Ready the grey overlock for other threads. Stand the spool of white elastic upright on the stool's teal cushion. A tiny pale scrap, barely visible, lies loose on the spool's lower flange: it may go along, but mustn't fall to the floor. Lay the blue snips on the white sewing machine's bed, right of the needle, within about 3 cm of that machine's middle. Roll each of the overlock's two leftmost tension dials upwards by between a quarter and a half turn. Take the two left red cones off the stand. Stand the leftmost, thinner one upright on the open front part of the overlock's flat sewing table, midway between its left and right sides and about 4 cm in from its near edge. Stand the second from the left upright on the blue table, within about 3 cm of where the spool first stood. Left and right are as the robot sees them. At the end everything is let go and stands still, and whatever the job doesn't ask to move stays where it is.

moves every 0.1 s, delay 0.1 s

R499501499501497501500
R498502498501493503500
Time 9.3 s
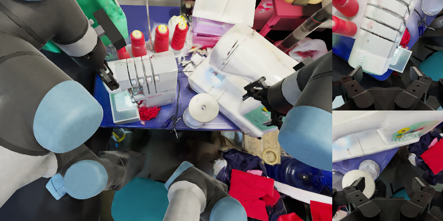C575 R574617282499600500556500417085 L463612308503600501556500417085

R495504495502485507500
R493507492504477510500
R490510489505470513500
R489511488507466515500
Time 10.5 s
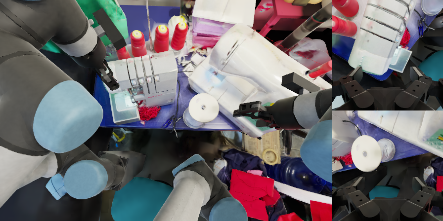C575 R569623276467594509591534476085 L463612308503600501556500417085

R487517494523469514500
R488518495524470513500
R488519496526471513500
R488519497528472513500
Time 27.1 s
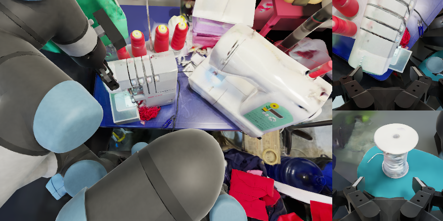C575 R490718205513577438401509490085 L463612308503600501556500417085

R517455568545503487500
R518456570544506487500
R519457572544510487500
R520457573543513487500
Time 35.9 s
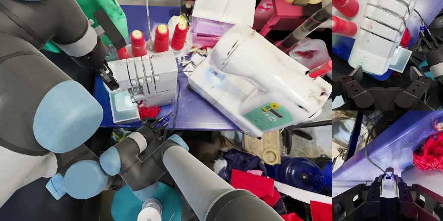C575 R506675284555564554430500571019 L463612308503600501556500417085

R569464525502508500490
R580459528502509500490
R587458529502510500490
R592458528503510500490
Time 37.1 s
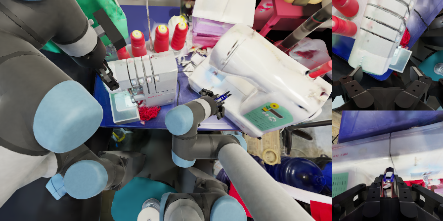C575 R567655306565564541447499585019 L463612308503600501556500417085

R555519527
R544521523
R530518516
R520515510
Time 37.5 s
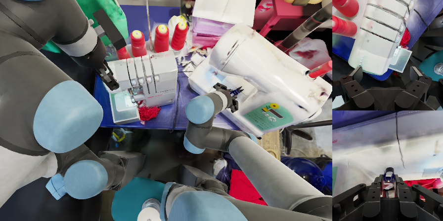C575 R580660312565564540447500585019 L463612308503600501556500417085

R511511505
R506507503
R503505501
R502503501
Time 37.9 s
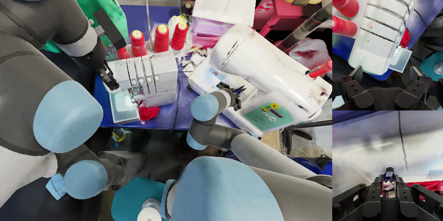C575 R582662313565564540447500585019 L463612308503600501556500417085

R502503500
R501502500
hold
hold
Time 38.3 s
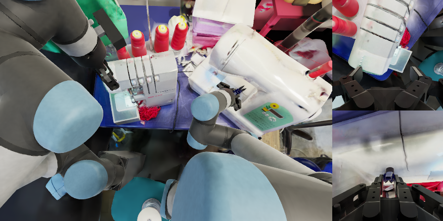C575 R583662313565565540447500585019 L463612308503600501556500417085

hold
hold
R500500500500500500515
R500500500500500500515
R500500500500500500515
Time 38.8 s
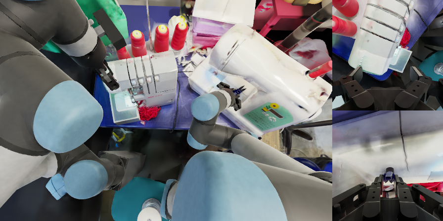C575 R583662313565565540447500585019 L463612308503600501556500417085

R500500500500500500515
R500500500500500500510
hold
hold
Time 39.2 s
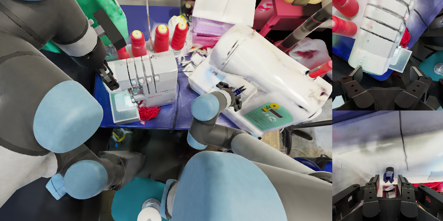C575 R583662313565565540447500585034 L463612308503600501556500417085

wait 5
R497497498
R495494497
R480486487
R465479479
R452473466
R442469457500502501500
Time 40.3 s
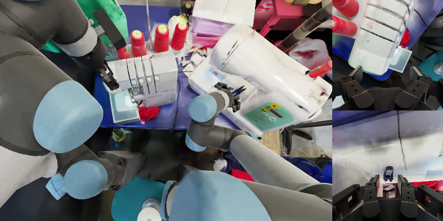C575 R578659310565565540447500585034 L463612308503600501556500417085

R451465452499504503500
R462463449498507504500
R479460449498509506500
R492459450497511507500
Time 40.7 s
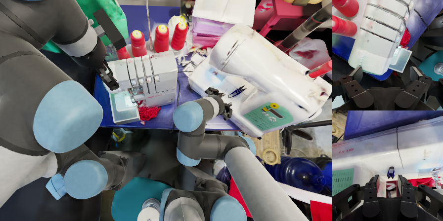C575 R567652301565567537450500587034 L463612308503600501556500417085

R502456450497513509500
R508454450496514510500
R516449449496516511500
R521445447496518512500
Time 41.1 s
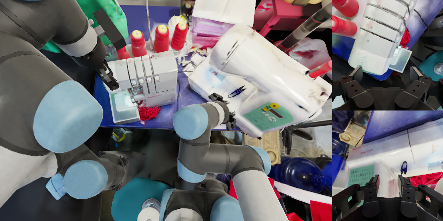C575 R567640288563573527460500592034 L463612308503600501556500417085

R533439447497520512500
R542434448497523513500
R554431453498525512500
R562430458498526512500
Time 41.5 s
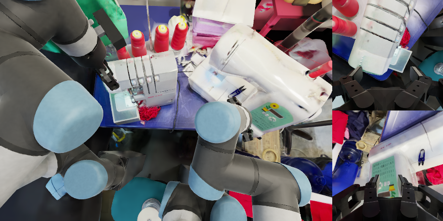C575 R576626276558580514477500597034 L463612308503600501556500417085

R568433466499525511500
R572436472499525510500
R562447479500520507500
R551458484500516505500
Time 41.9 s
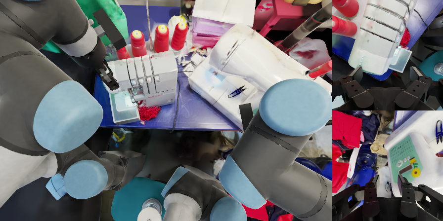C575 R593610269552585501498500600034 L463612308503600501556500417085

R534472490500511503500
R520484494500506502500
R511491497500503501500
R505496499
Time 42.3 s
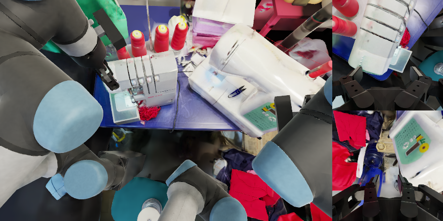C575 R600604266550586497506500600034 L463612308503600501556500417085

R502498499
hold
hold
hold
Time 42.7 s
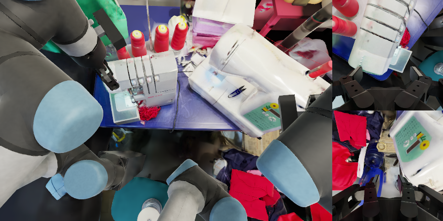C575 R601603266550587496507500600034 L463612308503600501556500417085

hold
L505502496501502501500
L511503491502504502500
L524508481505510504500
L536512472508514505500
L545517465511518506500
L550522461513521507500
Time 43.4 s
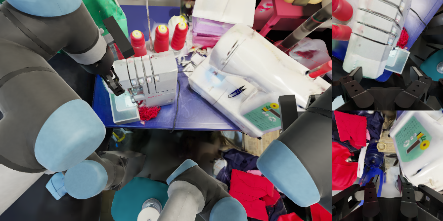C575 R601603266550587496507500600034 L468613304500600505550504414085

L552530464517522508500
L551536468520522508500
L543547483524518510500
L536554496528514510500
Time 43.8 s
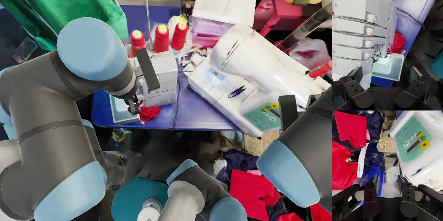C575 R601603266550587497507500600034 L481620296495598518534519408085

L525550506525509508500
L516542512522506507500
L509528510515503504500
L505517507509502502500
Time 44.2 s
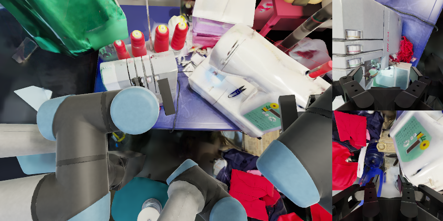C575 R601603266550587497507500600034 L488633296490591540522541412085

L502509504505501501500
L501505502
L501503501
hold
